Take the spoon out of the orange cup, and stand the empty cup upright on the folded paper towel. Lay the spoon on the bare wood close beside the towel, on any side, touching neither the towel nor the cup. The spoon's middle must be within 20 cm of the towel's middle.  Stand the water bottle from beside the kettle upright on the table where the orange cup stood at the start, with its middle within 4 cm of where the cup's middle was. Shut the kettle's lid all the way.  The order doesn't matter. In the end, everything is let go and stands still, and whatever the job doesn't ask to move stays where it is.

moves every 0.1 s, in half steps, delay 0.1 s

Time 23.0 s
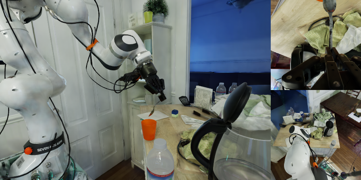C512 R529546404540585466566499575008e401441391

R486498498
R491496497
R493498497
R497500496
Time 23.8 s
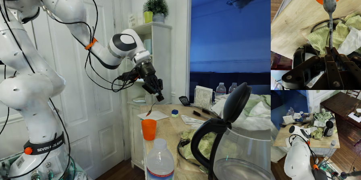C512 R527546404538586466566500575008e399441390

hold
R510508521502486510491
R517514542503474520491
R526520559505464530491
R538524569506458534491
R544528572504458536491
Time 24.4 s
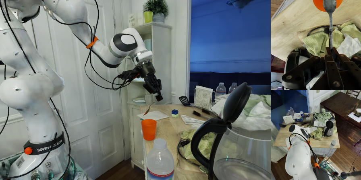C512 R527547409535589472555505583008e402441389

R547532573504456538491
R549534575504456538491
R549534575505456540491
R549534575504458538491
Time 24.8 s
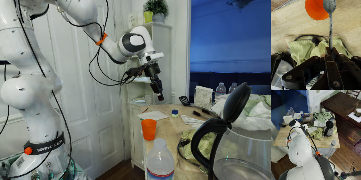C512 R530550418524595481533511594008e413440388

R551536577504458538491
R552540579502458538491
R554544580502458538491
R556550584504458538491
